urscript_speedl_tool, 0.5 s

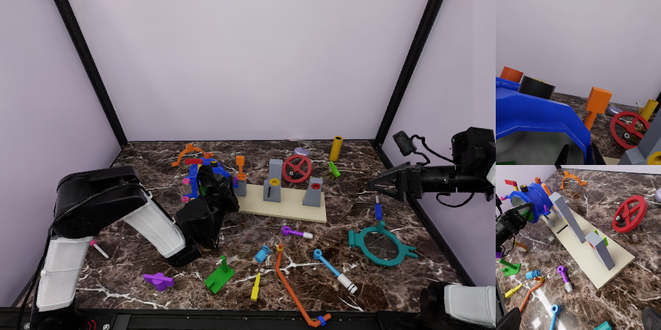R 312 420 430, -76 46 47, 64 38 67, 95. L -71 491 512, 23 -10 97, 91 -33 -25, 18. Camera 634, -1 65 76, 100 2 0

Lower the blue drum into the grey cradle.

speedl(in_tool([0.000, 0.000, 0.000, 0.00, 0.00, 0.00]), a=5) # right
rq_move(0) # right
speedl(in_tool([0.035, 0.044, -0.021, -0.35, -0.03, -0.01]), a=5) # left
rq_move(255) # left
